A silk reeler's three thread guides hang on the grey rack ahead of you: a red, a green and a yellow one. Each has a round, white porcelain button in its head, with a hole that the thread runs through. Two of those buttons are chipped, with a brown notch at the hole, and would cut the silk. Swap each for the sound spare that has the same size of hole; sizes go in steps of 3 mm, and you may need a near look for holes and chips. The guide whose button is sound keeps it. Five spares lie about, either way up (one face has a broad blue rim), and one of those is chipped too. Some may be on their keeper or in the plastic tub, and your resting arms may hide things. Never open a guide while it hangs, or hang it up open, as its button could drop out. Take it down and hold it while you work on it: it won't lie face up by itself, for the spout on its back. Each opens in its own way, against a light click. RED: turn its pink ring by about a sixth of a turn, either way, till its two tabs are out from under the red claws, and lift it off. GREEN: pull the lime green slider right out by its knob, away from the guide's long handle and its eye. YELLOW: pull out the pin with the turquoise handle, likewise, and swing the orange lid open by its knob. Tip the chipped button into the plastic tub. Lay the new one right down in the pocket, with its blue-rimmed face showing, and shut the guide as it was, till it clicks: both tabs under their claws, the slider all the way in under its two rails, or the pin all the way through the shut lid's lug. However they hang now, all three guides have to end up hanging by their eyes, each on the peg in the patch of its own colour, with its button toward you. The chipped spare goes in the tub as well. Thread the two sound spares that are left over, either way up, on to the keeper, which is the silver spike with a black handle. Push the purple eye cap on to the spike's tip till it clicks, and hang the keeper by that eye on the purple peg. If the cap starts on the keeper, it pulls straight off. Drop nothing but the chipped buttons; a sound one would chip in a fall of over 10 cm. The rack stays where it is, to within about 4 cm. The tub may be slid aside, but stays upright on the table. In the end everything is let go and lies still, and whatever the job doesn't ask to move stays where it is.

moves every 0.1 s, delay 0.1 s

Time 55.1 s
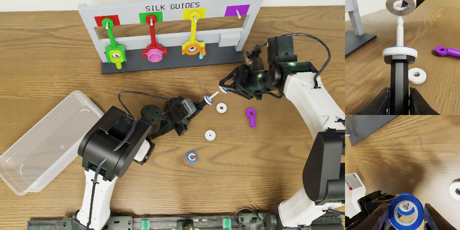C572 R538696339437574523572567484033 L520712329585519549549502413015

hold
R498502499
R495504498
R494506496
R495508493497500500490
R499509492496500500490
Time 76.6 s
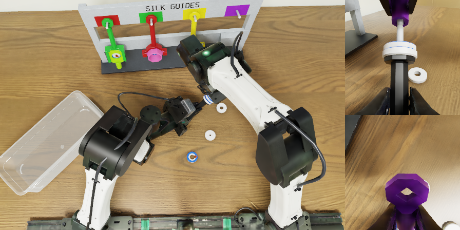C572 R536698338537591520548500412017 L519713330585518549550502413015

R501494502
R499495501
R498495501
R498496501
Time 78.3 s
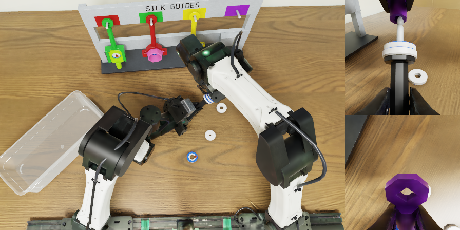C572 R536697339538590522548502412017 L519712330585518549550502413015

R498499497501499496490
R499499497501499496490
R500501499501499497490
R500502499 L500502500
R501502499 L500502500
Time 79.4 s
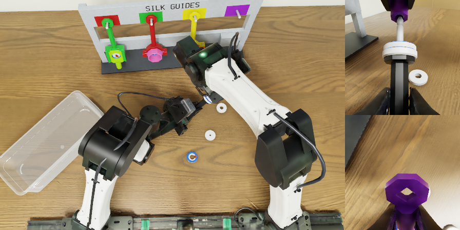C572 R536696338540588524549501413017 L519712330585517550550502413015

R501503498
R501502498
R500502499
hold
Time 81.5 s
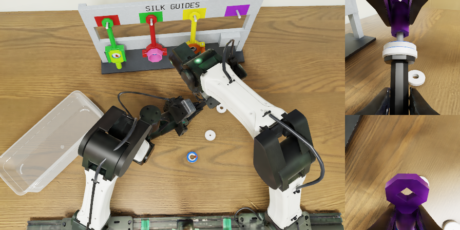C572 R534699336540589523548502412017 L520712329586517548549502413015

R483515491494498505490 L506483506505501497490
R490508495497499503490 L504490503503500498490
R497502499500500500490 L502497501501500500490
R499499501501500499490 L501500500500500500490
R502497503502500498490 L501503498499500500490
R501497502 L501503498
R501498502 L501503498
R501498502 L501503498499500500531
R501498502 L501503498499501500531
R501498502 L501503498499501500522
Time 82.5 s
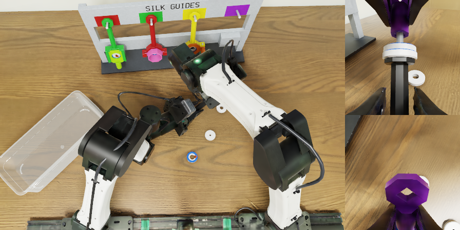C572 R533699335540589523548502412017 L520712329586517548548502413033

R505497504 L500503499
R506497504 L500503499
R506497504 L500503499
R506497504 L495499498500500500500
R504498503 L490495496
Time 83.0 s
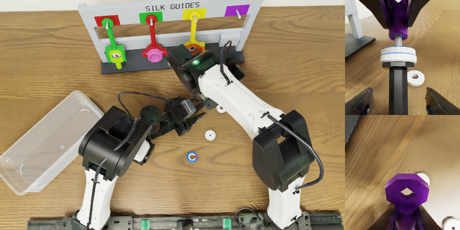C572 R532699335540589524549502413017 L520712329586517548548502412044

R503498503 L483489493502500499500
R502498502 L478482490504501498500
R504494506503496499490 L479477493506501497500
R506489510506491497490 L484480495505501498500
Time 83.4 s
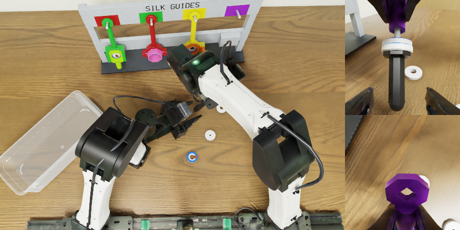C572 R533699336541588526549503413017 L515709327586515549549503413044

R513475519512478492490 L491487495503502499500
R519462525517467487490 L494489497503501499500
R526449531521457481490 L495490498503501499500
R530445531522452474490 L495491499
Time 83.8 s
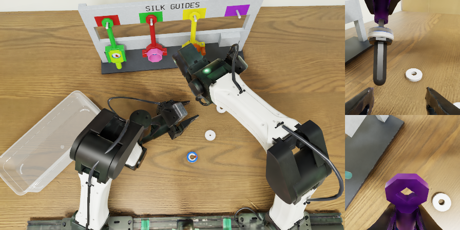C572 R535689347531576557568524431017 L514708326586514549549503413044

R532449528520450468490 L495493498
R528457525517449464490 L495492499
R518470524513451465490 L496493499
R507478525511453469490 L498495500
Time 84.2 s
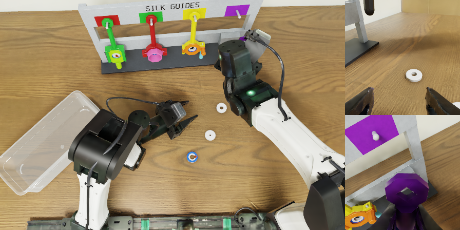C572 R548669359517544588594521471017 L513707326587513548548504413044

R493494527505461476490
R485503529502470483490
R480510527500478490490
R481509526500485495490
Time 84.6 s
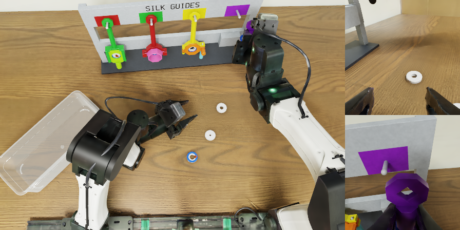C572 R550669367501539592600503497017 L513706326587513548548504412044

R485499518502490498490
R488493513503492499490
R490492509503493500490
R491493508502494500490
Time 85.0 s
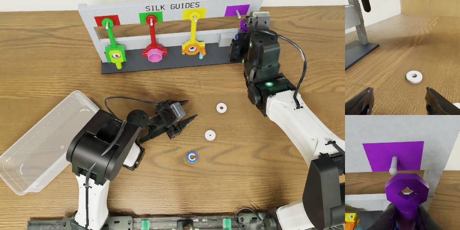C572 R548670369498539592600501502017 L513706326587513548548505412044

R492494508502495500490
R492494508502495500490
R494496506502496500490
R496499504501497500490
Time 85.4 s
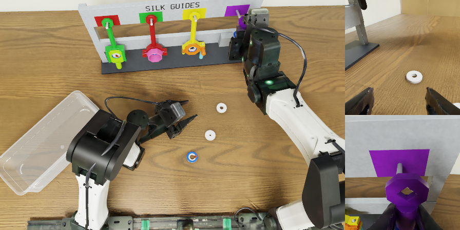C572 R547669371495538593600501505017 L513706326587513548548505412044

R498500502
hold
hold
hold
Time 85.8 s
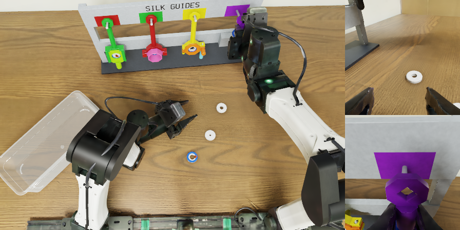C572 R546669371493538592600501507017 L513706326587513548548505412044

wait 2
R500501503
R500503506502500501490
R500504508
R500506506
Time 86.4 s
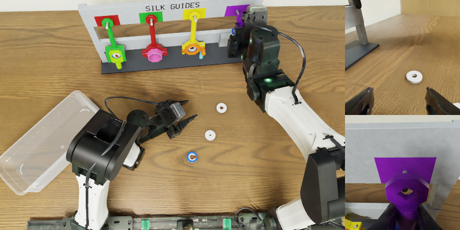C572 R546668373493535593600501507017 L513706326587513548548505412044

R499505503
R499501502
hold
hold
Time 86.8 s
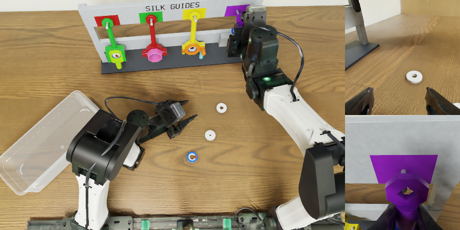C572 R546670374493536593600501507017 L513706326587513548548505412044

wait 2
R499500503
R499500505501499500490
R499500505
R499500504
R499501503
R499501502
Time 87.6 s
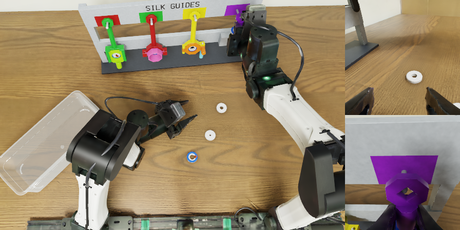C572 R546670375493535593600502507017 L513706326587513548548505412044

R499501502
R499501502
R499501502
R499501502
R501497498502500501490
R504494494503499501490
R504494494
R504498493
R501500492
R498503491
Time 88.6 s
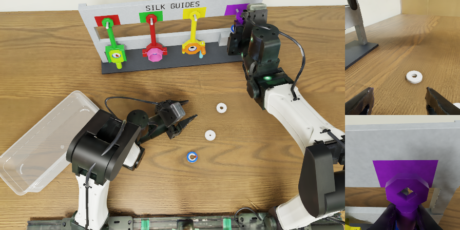C572 R546669375491533594600503509017 L513706326587513548548505412044

R498503491
R498503491
R499503491
R499503491
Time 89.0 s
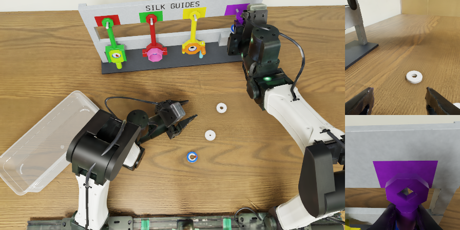C572 R546669375491532594600503509017 L513706326587513548548505412044

R501503496
R502501503
R502499504
R501498504
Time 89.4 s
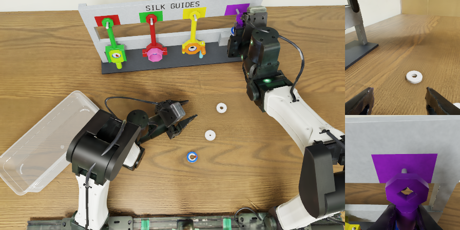C572 R546670374491533594600503509017 L513706326587513548548505412044

R500498503
R500498503
R500499506
R500499508
R499499508
R499499508
R499501507
R499502507
R500502506
R500502506
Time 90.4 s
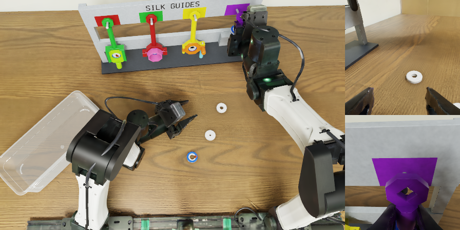C572 R546669375491532594600503509017 L513706326587513548548505412045

R500502505
R500502505
R502498500501500500490
R504494494503499501490
R504495494
R504496494
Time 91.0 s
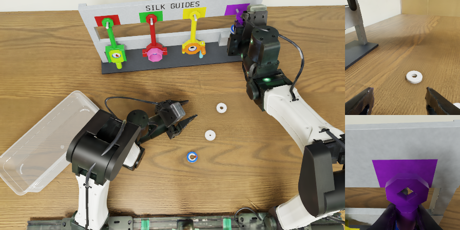C572 R546669375491530595600503509017 L513706326587513548548505412045

R501500493
R497503492
R497503492
R499502493
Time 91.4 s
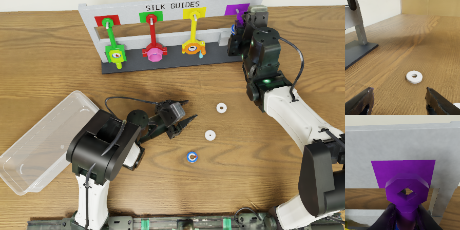C572 R546669375491530595600503508017 L513706326587513548548505412045

R499501493
R499500493
R500501498
R501501503
R501501503
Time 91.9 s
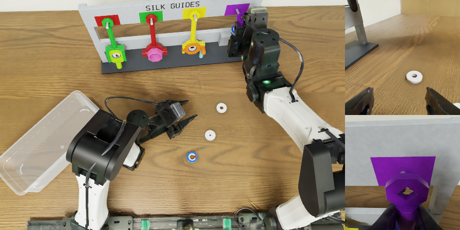C572 R546670375491530595600503509017 L513706326587512548548505412045

R500500503
R500500503
R500501503
R500500503
R499501503
R499501505
R500501508
R500501507
R500500506
R500500506
R500500506
R500500506
R500500506
R500500506
R500500506
R502497500502500501490
R504494495503499501490
R504494495
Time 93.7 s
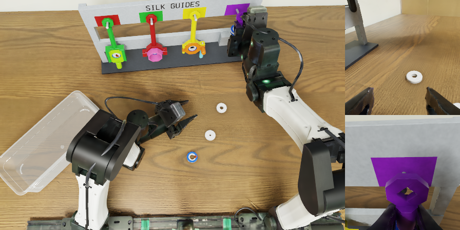C572 R546669375490529595600503509017 L513706326587512548548505412045

R504497494
R501499493497500499490
R499500491493500498490
R499498491492501497490
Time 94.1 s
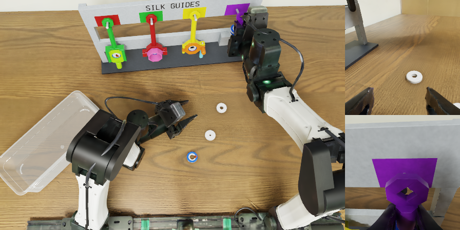C572 R546673374490534593599503510017 L513706326587512548548505412045

R498486495496501497490
R498477499
R498476499504501499490
R498480498504501499490
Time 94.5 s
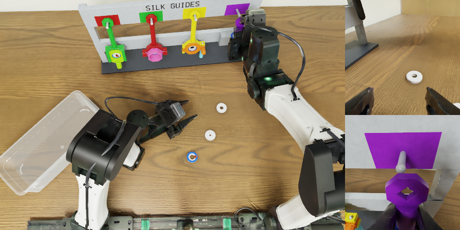C572 R547674374491540591600502509017 L513706326587512548548505412045

R498482497503500500490
R499483502503501500490
R500485508503501500490
R501491507
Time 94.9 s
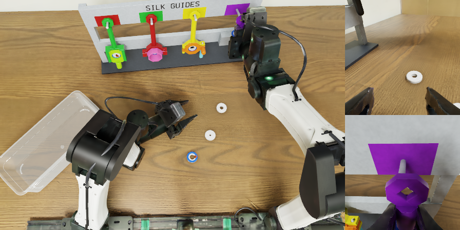C572 R547670374491537592600502509017 L513706326587512548548505412045

R501500504
R501504502
R501504502
R501504502
R501505502
R501505505
R501505507
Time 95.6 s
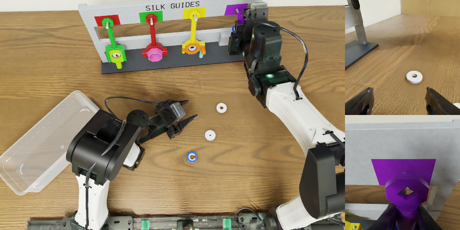C572 R547669375491537593600502509017 L513706326587512548548505412045

R501505507
R501505505
R501505505
R501505505
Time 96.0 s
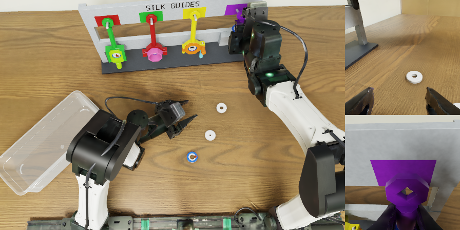C572 R547669375491537592600501509017 L513706326587512548548505412045

R501505505
R501505505
R501505505
R501505505
R503499500501500500490
R504494495503499501490
R503494495503499501490
R502495494
R499498493
R496500492
R496502492
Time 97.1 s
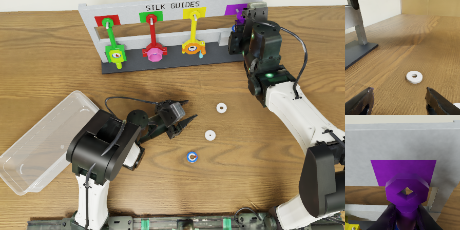C572 R547669375491536593600501509017 L513706326587512548548505412045

R497504491
R497504491
R497504492
R498504492
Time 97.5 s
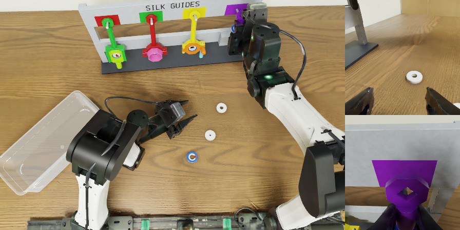C572 R546669375491535593600501509017 L513706326587512548548505412045

R498504492
R499504496
R501505501
R501505501
R501505501
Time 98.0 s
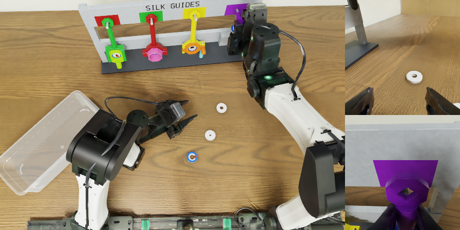C572 R546669375491534593600502509017 L513706326587512548548505412045

R501505501
R501505501
R501505501
R501505501
R500505503
R500506506
R500506505
R499505505
R499505505
R499505505
R499505505
R499505505
R499505504
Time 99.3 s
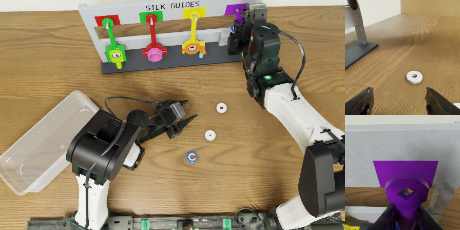C572 R546669375491534594600502509017 L513706326587512548548505412045

R499505504
R502499499501500501490
R504494494503499501490
R504495494
R503495495
R501497494
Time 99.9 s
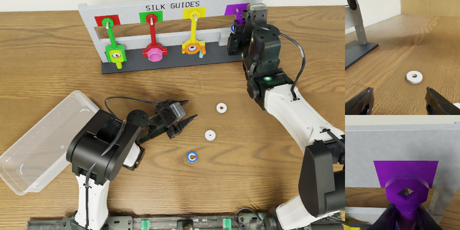C572 R546669375490532594600502510017 L513706326587512548548505412045

R499500493
R499502493
R499503492
R500503493
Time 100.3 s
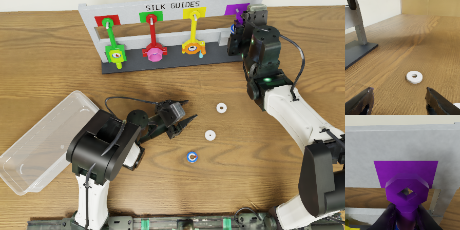C572 R546669375490531595600502510017 L513706326587512548548505412045

R501503493
R501503493
R500503493
R502504498
R503504502
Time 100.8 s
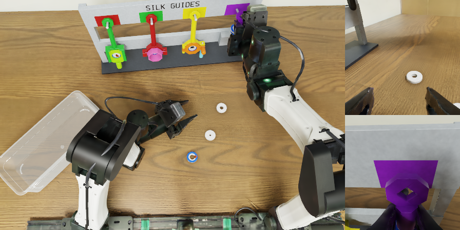C572 R546669375490531595600502510017 L513706326587512548548505412045

R502503503
R501503502
R501503502
R500503502
R500503502
R500503502
R501503505
R501503507
R501501507
R502496505
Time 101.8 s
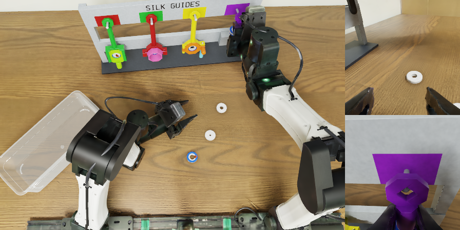C572 R545671376489532594599502510017 L513706326587512548548505412045

R502494504
R503494503
R503495503
R503495503
R502496503
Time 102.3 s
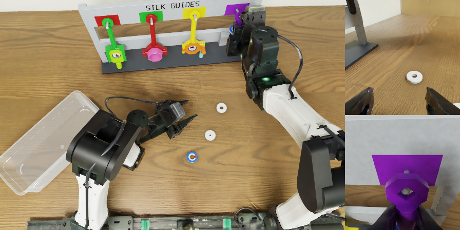C572 R546671376489532594599503511017 L513706326587512548548505412045

R502496502
R502497502
R502497501
R502497501
R502497501
R502497501
R502497501
R502497501
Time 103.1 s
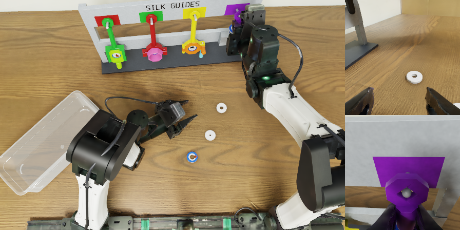C572 R545671377488532594599502511017 L513706326587512548548505412045

R502497500
R502497500
R502497500
R502497500
R501497500
R501497500
R502497500
R501497500
R501498500
R501498500
R502498503498502499490
R503499506496502499490
R503499509498503499490
R503500513501503499490
R503501513504503499490
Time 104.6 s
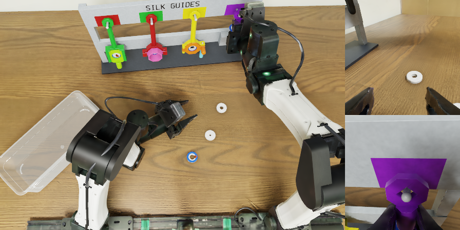C572 R545671378489536593599502511017 L513706326587512548548505412045

R503501512506502499490
R503500509505502499490
R504499505503502499490
R504498503
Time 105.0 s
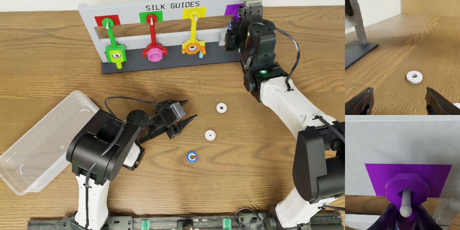C572 R545672381490533594599501511017 L513706326587512548548505412045

R503498503
R503498502
R504498503
R504498502
R503498501
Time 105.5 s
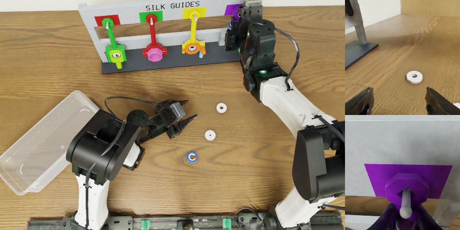C572 R545672381490532594599501511017 L513706326587512548548505412045

R503498501
R503498501
R501499500500501500490 L502501490496499505505
R499500499500500500490 L503503481493498510505
R499500499500500500523 L503502459486495522509
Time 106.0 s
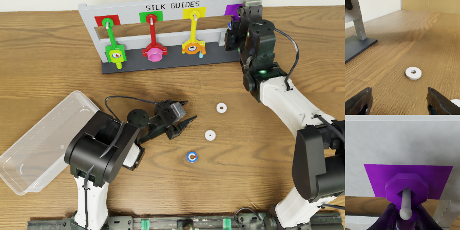C572 R545672381490532594599501511017 L513708324586518548549502413048

R499500499500500500523 L505503442481494531507
R498499488499499500518 L504497436482492536505
R493503474496497500500 L501495444485489536500
R495499458496497500500 L501504464489488530500
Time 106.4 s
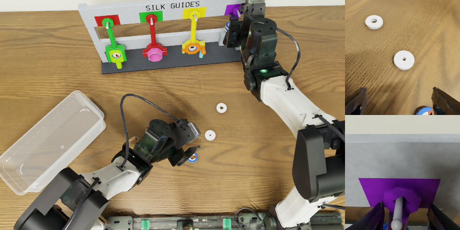C572 R547669381492529596600500508040 L513713296564570532550494414057

R496496445496497500500 L502509481494487521500
R494503450494496500500 L501515495497489511500
R490515461492495500500 L500520500499492506500
R487529474490494500500 L500514503499494503500
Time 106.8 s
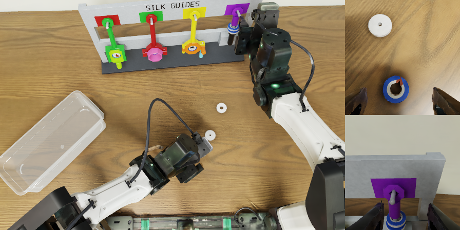C572 R551657370496523597600500505040 L514716291549581533558499418057

R485536481489493500500 L500510499499497502500
R484535485490493500500 L500507498
R484532486490493500500 L500507497
R484531486490493500500 L500507496
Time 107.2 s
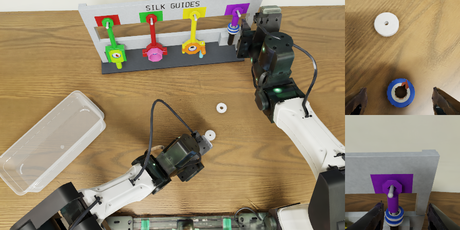C572 R551659368496524597600500504040 L513717292547581535560500420057

R483531486491493500500 L500507496
R484524489493493501500 L500505496
R487514492496494501500 L500504498
R492505496498496501500 L500502499
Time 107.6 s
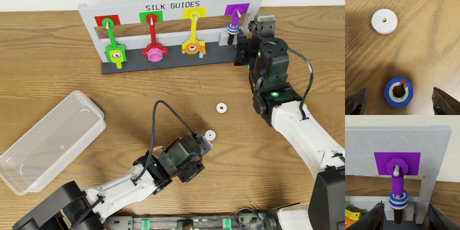C572 R549666365493531595600500508040 L514718292546582534560500420057

R495501498
R497500499
hold
hold
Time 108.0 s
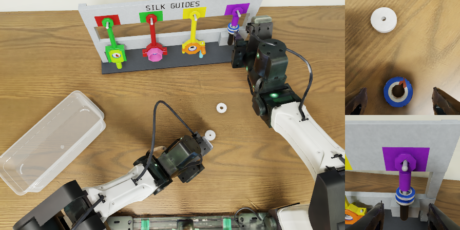C572 R547666365490532594599500510040 L514718291546582534560500420057

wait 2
L499504501
L498508503
L497513503
L496517501
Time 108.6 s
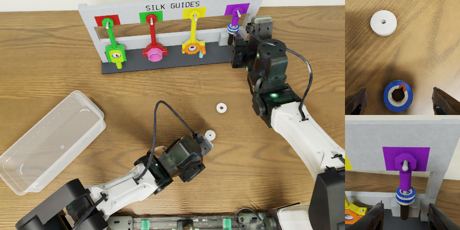C572 R547666365490532594599500510040 L515720292547581535560500420057

L495516500
L495514500
L495509501
L495506501
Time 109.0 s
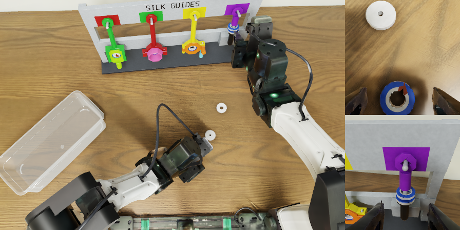C572 R547666365490532594599500510040 L514724292547581534560500420057

L495503501
L495502501
L495503501
L497502502
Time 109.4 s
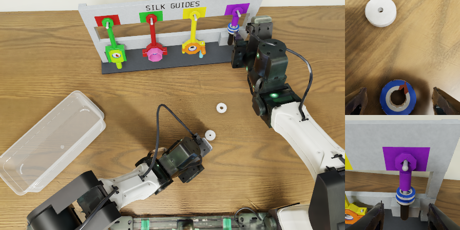C572 R547666365490532594599500510040 L514724292546582534560500420057

L498501501
hold
hold
hold
